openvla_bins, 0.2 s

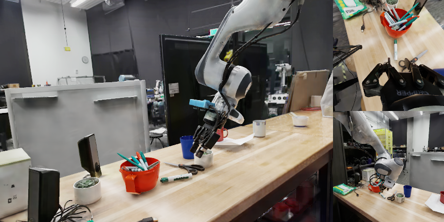R 106 150 785, -51 86 -4, -25 -11 96, 54. Camera 349, -6 -99 -12

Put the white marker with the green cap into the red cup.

121 141 131 128 128 128 159
